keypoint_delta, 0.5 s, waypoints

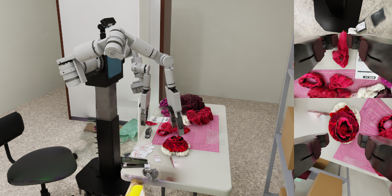R 194 757 1493, 17 99 3, -21 0 98, 101. L -24 901 1880, -7 100 3, 25 -1 97, 28. Camera 900, 0 34 94, 100 0 0

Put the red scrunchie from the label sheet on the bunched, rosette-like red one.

R500500500500500500500500500 L510465494500501498500501498
